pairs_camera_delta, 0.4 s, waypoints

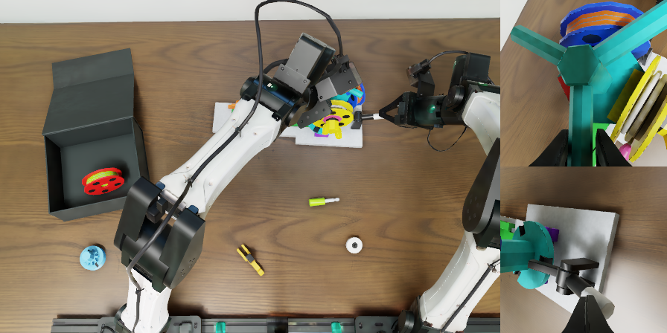R 294 -118 923, -61 -7 79, 79 6 61, 0. L 127 -142 817, 40 -21 89, 46 89 0, 16. Camera 915, -2 -33 -94

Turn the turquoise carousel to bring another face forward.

R: position x=+0 y=+0 z=+0 rotation rx=+0.0 ry=-0.1 rz=+0.0 | L: position x=+2 y=+14 z=-6 rotation rx=-7.4 ry=+4.0 rz=-16.2 grip=-1
